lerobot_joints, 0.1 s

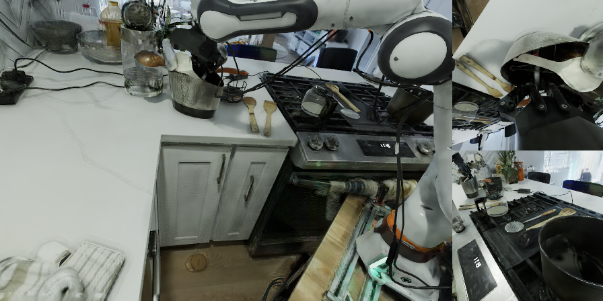R joints 10 34 -1 -68 -21 109 94, 768 38 153, 20 -33 -92, 97 20 14, 22. Camera 225 620 447, 43 -65 -63, -74 -65 16
{"j1.pos": 9.9, "j2.pos": 33.6, "j3.pos": -1.3, "j4.pos": -67.9, "j5.pos": -20.8, "j6.pos": 109.3, "j7.pos": 94.1, "grip.pos": 26}

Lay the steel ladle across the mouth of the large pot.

{"j1.pos": 9.9, "j2.pos": 33.6, "j3.pos": -1.3, "j4.pos": -67.9, "j5.pos": -20.8, "j6.pos": 109.3, "j7.pos": 94.1, "grip.pos": 0}
